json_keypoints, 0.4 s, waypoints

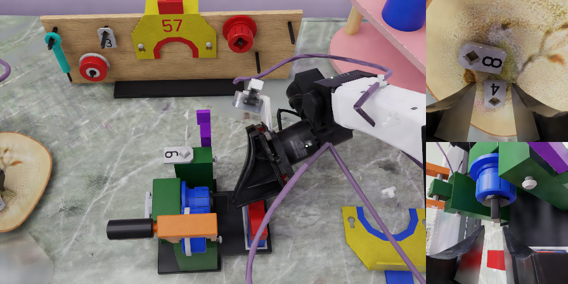R 262 -44 110, -35 90 -26, 67 5 -74, 24. L 303 414 23, 19 18 -96, 65 -76 -2, 46. Camera 5 -10 706, 51 1 -86, 1 -100 -1
{"right": {"points": [303.6, -152.4, 140.9, 247.3, -45.2, 126.3, 276.6, -43.0, 94.1]}, "left": {"points": [280.4, 391.5, 138.3, 325.0, 388.2, 22.1, 282.0, 438.8, 23.2]}}

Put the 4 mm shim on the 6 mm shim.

{"right": {"points": [303.2, -152.4, 141.0, 247.0, -45.1, 126.3, 276.7, -43.1, 93.8]}, "left": {"points": [278.1, 389.7, 134.7, 323.8, 385.3, 19.0, 281.8, 436.2, 19.3]}}
